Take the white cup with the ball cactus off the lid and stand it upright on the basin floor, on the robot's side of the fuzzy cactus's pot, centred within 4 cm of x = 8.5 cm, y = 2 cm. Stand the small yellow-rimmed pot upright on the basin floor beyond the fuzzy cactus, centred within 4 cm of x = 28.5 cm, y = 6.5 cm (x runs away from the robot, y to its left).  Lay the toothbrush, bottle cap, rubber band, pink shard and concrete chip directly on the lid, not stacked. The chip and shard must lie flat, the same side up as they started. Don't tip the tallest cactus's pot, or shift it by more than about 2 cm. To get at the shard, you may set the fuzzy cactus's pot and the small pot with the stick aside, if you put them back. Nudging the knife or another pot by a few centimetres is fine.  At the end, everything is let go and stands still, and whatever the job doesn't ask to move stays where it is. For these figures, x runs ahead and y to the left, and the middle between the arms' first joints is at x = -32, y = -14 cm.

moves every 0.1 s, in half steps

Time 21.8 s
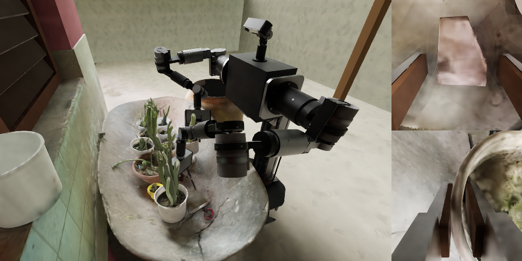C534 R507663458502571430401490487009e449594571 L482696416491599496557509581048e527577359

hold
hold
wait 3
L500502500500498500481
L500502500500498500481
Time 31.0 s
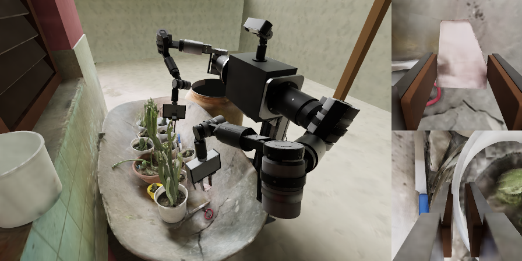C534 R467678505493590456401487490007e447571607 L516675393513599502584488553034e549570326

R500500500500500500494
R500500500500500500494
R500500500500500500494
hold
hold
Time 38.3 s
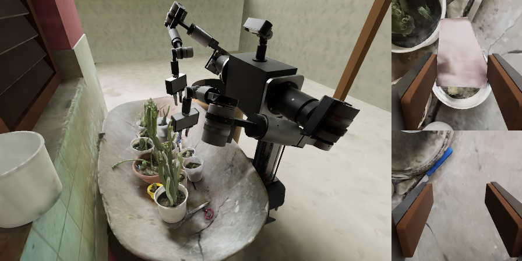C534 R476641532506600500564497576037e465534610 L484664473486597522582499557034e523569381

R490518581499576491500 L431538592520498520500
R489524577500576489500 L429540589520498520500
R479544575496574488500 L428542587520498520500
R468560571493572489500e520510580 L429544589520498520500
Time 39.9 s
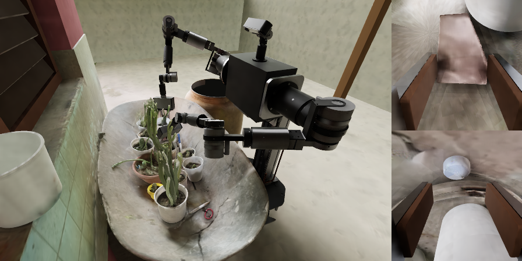C534 R450687553505598480594488469037e457551624 L450696511461580545581506559034e522607410

hold
hold
hold
hold
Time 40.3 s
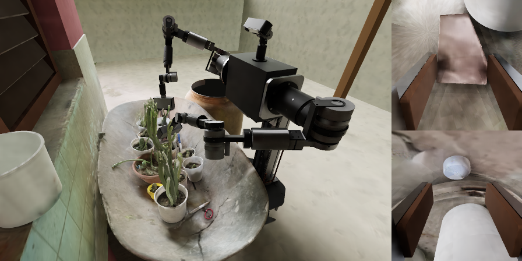C534 R450687553505598480594488469037e457551624 L450696511462581545581506559034e522608410

hold
hold
hold
hold
R501518496504500499500 L500500500500500500514
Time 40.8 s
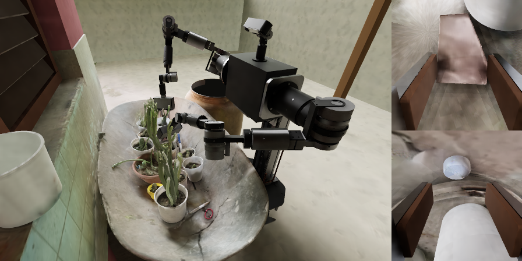C534 R450687552505598480594489469037e456552623 L450696511462581545581505559038e522609410

R501536492508498501500 L500500500500500500510
R501544492507498498500
R503544492505500498500
R505536493 L506484494
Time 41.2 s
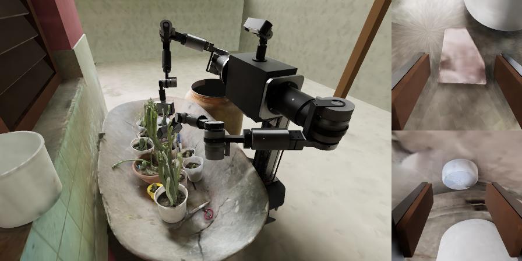C534 R450696551506599485595489469037e453556616 L451695511462581545580505559045e522608408

R504528495 L512468490e495490473
R501514496 L520440480e490470452
R503504499 L531420473
L542418455495500496500
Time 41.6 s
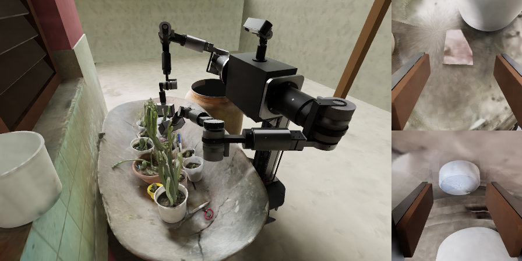C534 R450698550506599485595489469037e452558614 L457682506463581544580505559044e520600399

L553424442490498492500
L563438425484498486500
L572452413480498480500
L574456412480496478500
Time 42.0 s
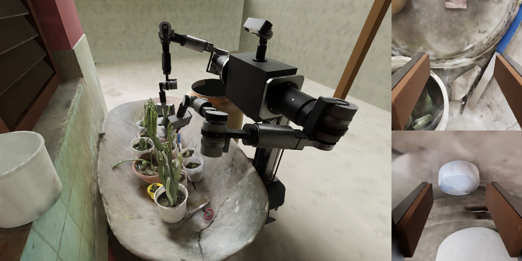C534 R450698550506599485595489469037e452558614 L470672491471589534580503560044e520586388

L575456410478496477500
L574458408478496479500
Re502494490 L574460408480496480500
Re502492490 L569468402481488481500
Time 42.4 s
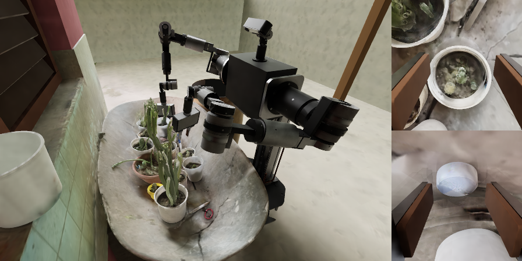C534 R450698550506599485594489469037e452557613 L488663468488598516577499564044e523573377

L565476398485480482500
L560486394488472485500
L555492390489466490500
L554496386489464490500e533458431
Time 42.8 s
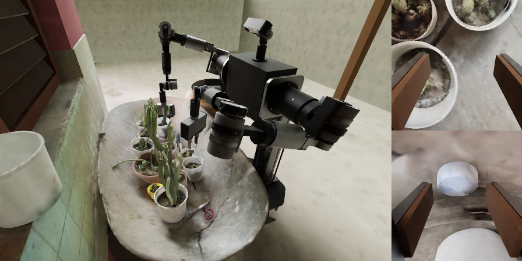C534 R450698550506599485594489469037e452557612 L501660445496600505560498580044e528566363

L552498385490464488500e538460431
L547500383487464489500
L547504383487464489500
L536518383490472492500
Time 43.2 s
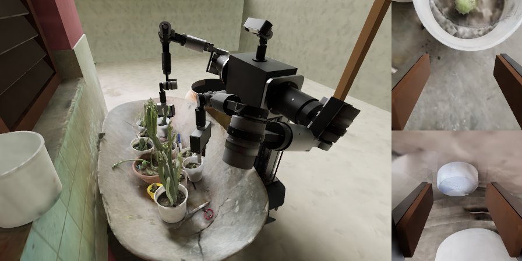C534 R450698550506599485595489469037e452557612 L511661420505600496537502593044e536561348

L524528381493480495500
L515540382494484498509
L508546384494488498509
L505548385494488498508
